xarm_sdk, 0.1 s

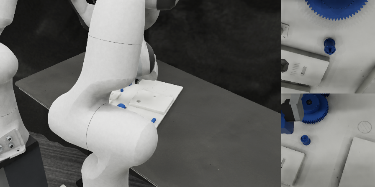R 441 80 121, 24 25 -94, 58 -81 -7, 37. L 484 175 104, -43 -36 -83, 60 -80 3, 11. Camera -382 -705 840, 62 55 -57, 66 -75 0
right.set_servo_cartesian([441.3, 79.9, 120.7, -175.9, -20.0, 34.1])
right.set_gripper_position(403)
left.set_servo_cartesian([484.3, 174.5, 104.1, 177.8, 34.2, 35.6])
left.set_gripper_position(121)

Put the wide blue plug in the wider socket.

right.set_servo_cartesian([411.8, 54.4, 121.4, -177.3, -10.6, 26.1])
right.set_gripper_position(404)
left.set_servo_cartesian([453.4, 194.1, 98.8, 179.0, 29.3, 24.4])
left.set_gripper_position(0)
